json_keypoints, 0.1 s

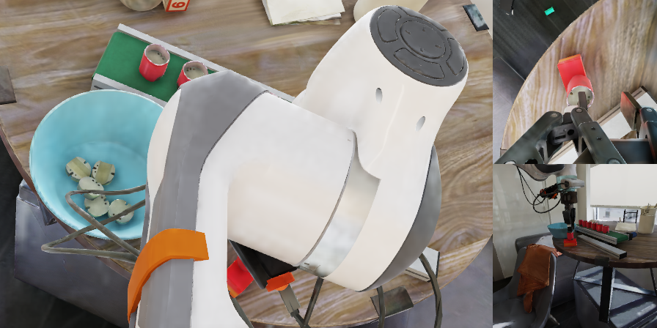R 523 -250 78, -1 0 -100, 92 39 -1, 41. Camera 298 0 711, 40 -34 -85, -14 -94 31
{"arm": {"points": [523.4, -249.4, 198.1, 494.4, -261.7, 78.4, 550.8, -237.8, 77.9]}}

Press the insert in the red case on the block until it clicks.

{"arm": {"points": [524.9, -248.7, 191.7, 496.0, -260.6, 71.8, 552.5, -236.8, 71.5]}}
